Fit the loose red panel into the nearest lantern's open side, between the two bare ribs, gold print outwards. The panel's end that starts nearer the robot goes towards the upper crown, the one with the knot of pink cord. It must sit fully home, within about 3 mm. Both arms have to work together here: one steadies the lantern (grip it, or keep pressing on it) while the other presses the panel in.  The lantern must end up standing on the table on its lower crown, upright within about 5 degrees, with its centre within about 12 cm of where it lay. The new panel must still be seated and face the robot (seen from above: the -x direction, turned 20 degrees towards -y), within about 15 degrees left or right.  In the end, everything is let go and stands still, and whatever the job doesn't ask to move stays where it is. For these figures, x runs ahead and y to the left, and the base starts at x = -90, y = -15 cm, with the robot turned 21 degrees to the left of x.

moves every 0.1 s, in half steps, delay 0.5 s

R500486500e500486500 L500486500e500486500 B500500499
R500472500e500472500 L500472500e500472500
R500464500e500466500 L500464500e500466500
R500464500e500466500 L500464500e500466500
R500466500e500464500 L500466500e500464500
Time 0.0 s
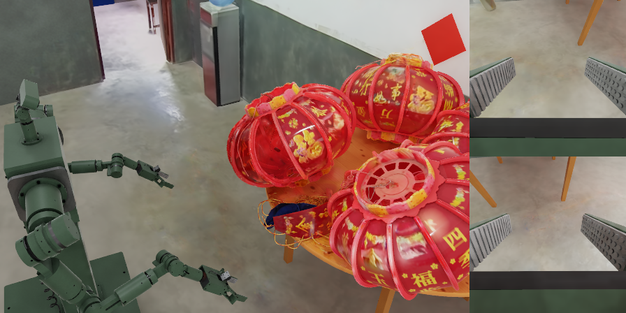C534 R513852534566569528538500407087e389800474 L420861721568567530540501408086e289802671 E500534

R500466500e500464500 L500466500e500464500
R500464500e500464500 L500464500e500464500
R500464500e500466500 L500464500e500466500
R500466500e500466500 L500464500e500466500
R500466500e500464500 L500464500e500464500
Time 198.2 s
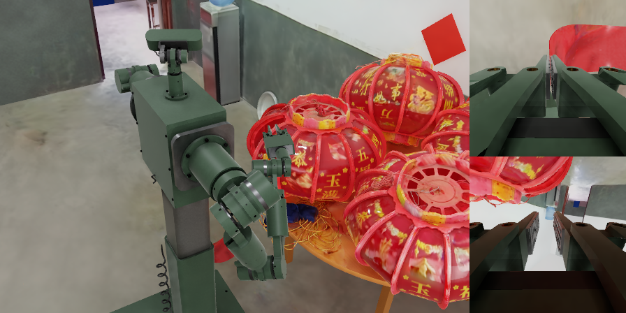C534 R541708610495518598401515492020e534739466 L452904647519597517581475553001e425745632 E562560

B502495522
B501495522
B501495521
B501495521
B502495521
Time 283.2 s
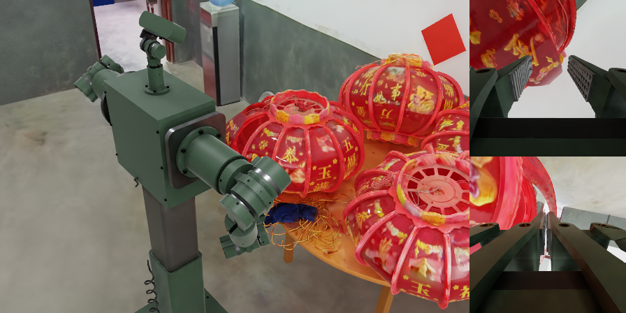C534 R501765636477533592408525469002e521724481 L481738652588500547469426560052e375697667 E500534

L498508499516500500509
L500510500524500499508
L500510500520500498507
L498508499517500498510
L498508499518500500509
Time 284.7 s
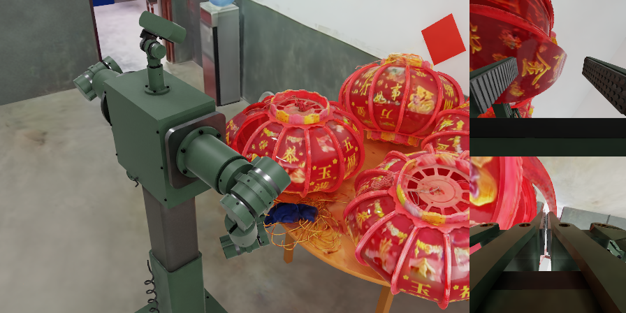C534 R501765636477533592408525469002e521724481 L481746652589472537466407510083e381710656 E500534

L501504498508500499500
L502502501508500499500
L500502500510500500500
L500502500508500499500
L501504498508500499500
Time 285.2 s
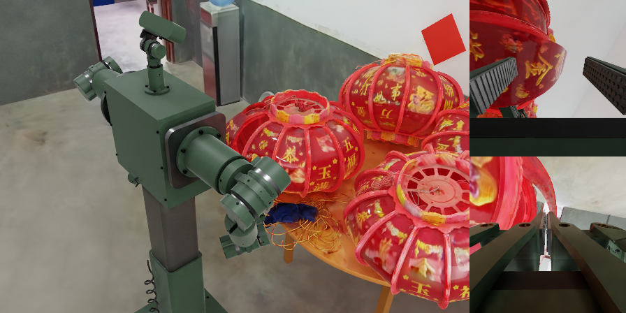C534 R501765636477533592408525469002e521724481 L481747652588468534465406501083e382712654 E500534

L501504498508500499500
L500502500507500501500
hold
hold
hold
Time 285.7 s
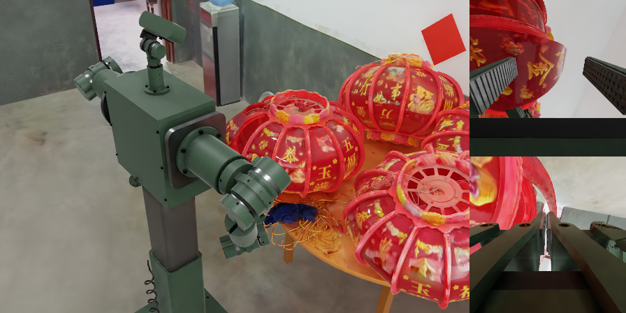C534 R501765636477533592408525469002e521724481 L481748652588464530465407492083e383714653 E500534

hold
Re500506500 L500506500e501506498
Re498512499 L500512500e501512498
Re497518497 L500512500e500516503
Re497520497 L502516501e500518500
Re497522497 L500514500e499518502
Re497520497 L500516500e500518500
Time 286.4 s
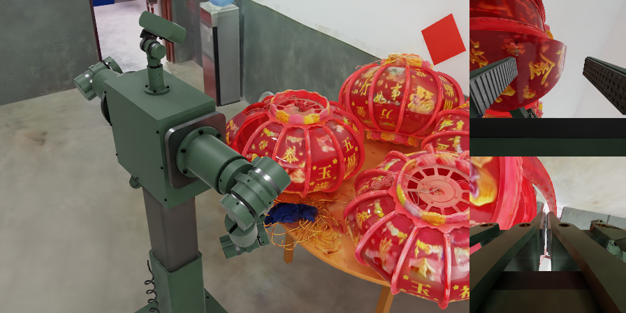C534 R501765637477533592408525469002e521725481 L481749652588464530465407490083e384715652 E500534

R500496500e497522497 L500516500e502518501
Re497520497 L500518500e502520501
R500494500e497522497 L500514500e500518503
Re497520497 L500516500e500518500
R501494498e497520497 L500514500e499518502
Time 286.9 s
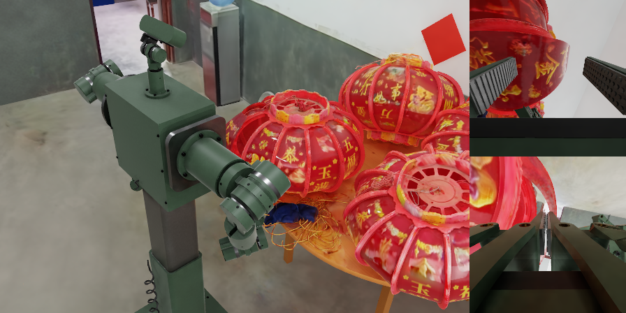C534 R501765637477533592408525468002e520728481 L481752652588464530465407490083e384718652 E500534

R501496498e497520497 L500516500e500518500
R500492500e497520500 L500516500e500518503
Re497520500 L500518500e500520500
R500494500e497520500 L498514499e499518502
Re497520500 L500516500e500518500
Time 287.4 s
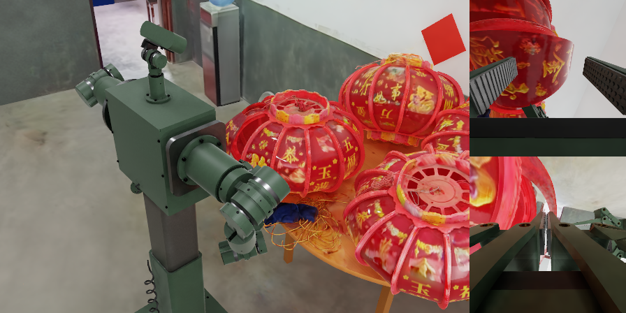C534 R501766636477533592408525469002e520732480 L481756652588463530465407489083e384722652 E500534

R500494500e497520500 L500514500e500518503
R503496500e497518500 L500516500e500518500
R501492498e499520502 L500516500e500518503
R500496500e499518502 L500518500e500518500
R500494500e499520502 L500514500e500518503
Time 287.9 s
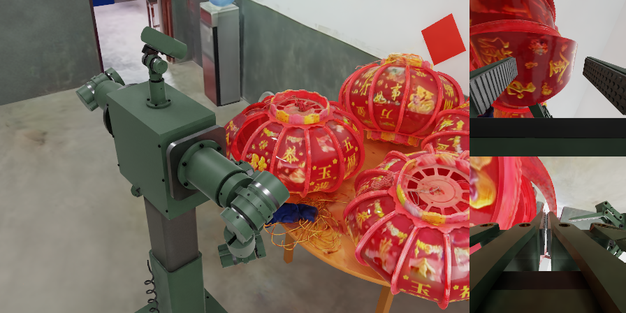C534 R501766637477533592408525469002e519736480 L481760652588464530465407490083e384726652 E500534

R502496501e499518502 L499516502e502518501
R500494500e499520502 L500514500e500518503
R500496500e499518502 L502516501e500520500
R500494500e499520502 L500516500e499518502
R500496500e499518502 L500518500e500520500
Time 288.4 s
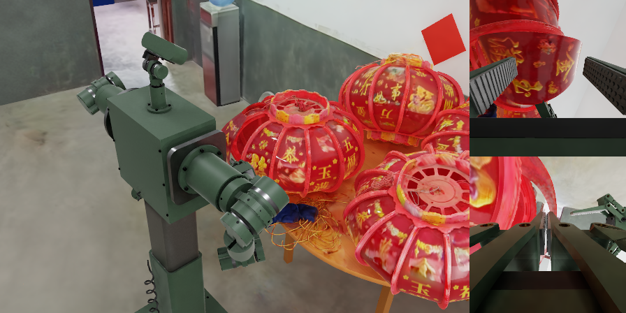C534 R501766636477533592408525469002e519739480 L481764652588464530465407489083e384729652 E500534

R500494500e499520502 L500514497e500518503
R502496501e500518503 L500516500e500518500
R500492500e500518503 L500514500e499518502
R500496500e499518502 L500516500e500518500
R501494498e497518503 L500516500e500518503
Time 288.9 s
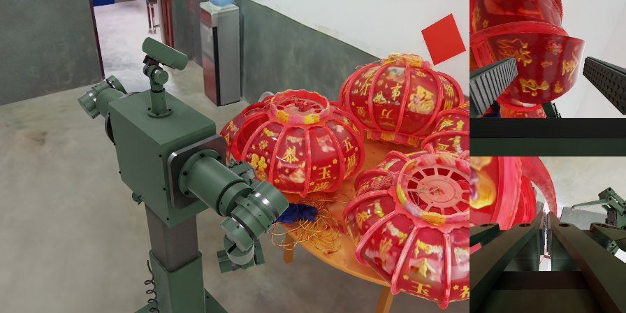C534 R501766636477533592408525468002e519743480 L481768652588464530465407490083e384733652 E500534

R501496498e500518503 L499518502e500518500
R500494500e499518504 L500514500e500518503
Re499516504 L500516500e500518500
R500494500e499518504 L500514500e500518503
R500496500e499518504 L500516500e500518500
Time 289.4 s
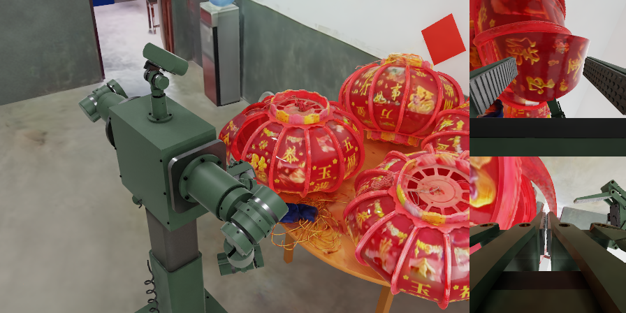C534 R501766636477533592408525469002e519747481 L481772652588464530465407490083e384737652 E500534

R500494500e501518506 L500514500e500518503
R500496500e501518506 L500518500e500520500
R500492500e501518506 L500516500e499518502
R500496500e501516506 L500516500e500518500
R500494500e501516506 L500514500e500518503
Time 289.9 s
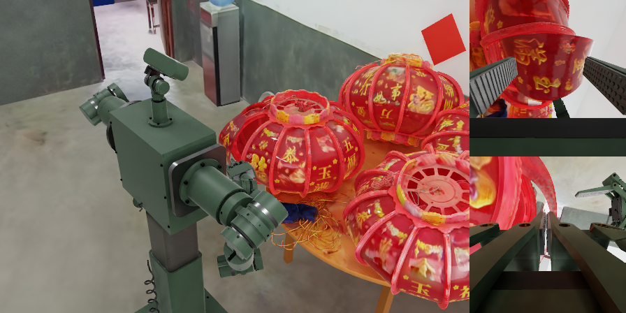C534 R501766637477533592408525468002e519750481 L481775652588464530465407490083e384741652 E500534

R500496500e501516506 L500516500e500518500
R500492500e501516506 L500514500e500518503
R500496500e501516506 L500518500e500518500
R500494500e501516506 L500516500e499518502
R500496500e501516506 L500516500e500518500
